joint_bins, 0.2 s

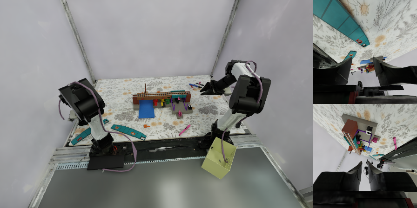R joints -22 74 65 -73 -32 65, 240 -270 198, 31 46 -83, -94 -1 -35, 18. L joints 43 77 46 -55 16 -57, 195 383 74, 23 -17 -96, 96 17 20, 73. Camera -381 67 707, 73 -6 -69, -8 -100 0

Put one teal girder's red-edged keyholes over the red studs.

128 128 128 128 128 128 55 139 130 128 129 128 121 218
